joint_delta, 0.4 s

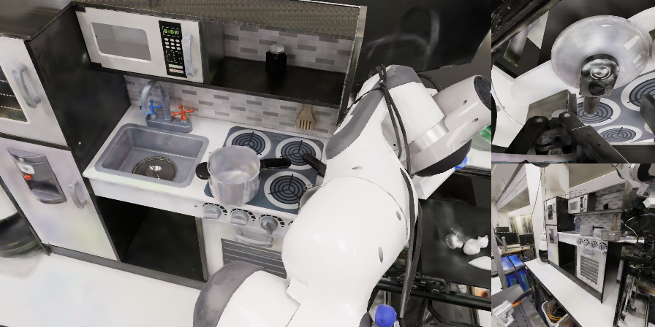R joints -14 30 -14 -76 38 109 -90, 720 -194 614, 31 39 -87, -79 62 0, 63. Camera 51 -51 1294, 68 12 -73, 17 -99 0

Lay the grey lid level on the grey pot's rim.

R553554494517455549565500
